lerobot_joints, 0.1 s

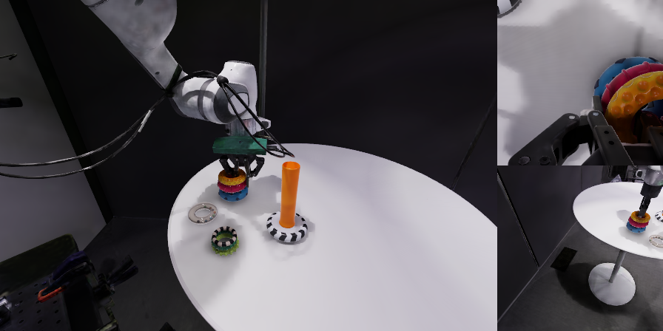R joints -17 34 20 -107 -16 138 -27, 636 15 50, -1 -1 -100, -63 78 0, 29. Camera 252 -417 428, 60 64 -48, 72 -69 -2
{"j1.pos": -17.3, "j2.pos": 33.5, "j3.pos": 20.0, "j4.pos": -107.0, "j5.pos": -15.9, "j6.pos": 138.0, "j7.pos": -26.6, "grip.pos": 33}

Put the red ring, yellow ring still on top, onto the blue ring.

{"j1.pos": -17.3, "j2.pos": 33.5, "j3.pos": 20.0, "j4.pos": -107.0, "j5.pos": -15.9, "j6.pos": 138.0, "j7.pos": -26.6, "grip.pos": 52}
